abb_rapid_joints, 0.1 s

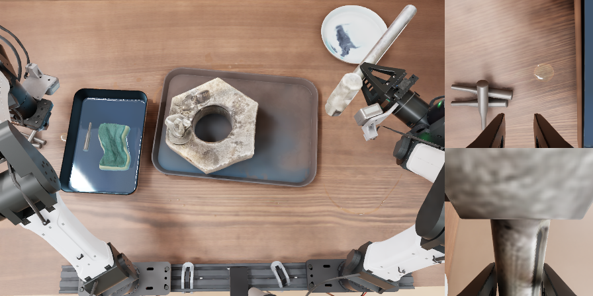R joints -25 102 39 64 -70 -89, 406 -263 218, 71 70 1, -1 0 100, 31. L joints 29 122 99 -67 -5 45, 351 463 82, -4 7 -100, -28 -96 -5, 22. Camera 28 40 913, 30 -1 -95, -2 -100 1
T_ROB_R: MoveAbsJ [-25.0,101.7,39.2,64.1,-69.6,-89.3], vmax, fine, tool0;
T_ROB_R: g_MoveTo 30.6;
T_ROB_L: MoveAbsJ [28.8,122.2,98.8,-66.7,-4.7,45.2], vmax, fine, tool0;
T_ROB_L: g_MoveTo 21.5;

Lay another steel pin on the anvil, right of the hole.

T_ROB_R: g_MoveTo 0.0;
T_ROB_L: MoveAbsJ [31.0,126.0,102.1,-66.6,-6.0,51.4], vmax, fine, tool0;
T_ROB_L: g_MoveTo 22.5;
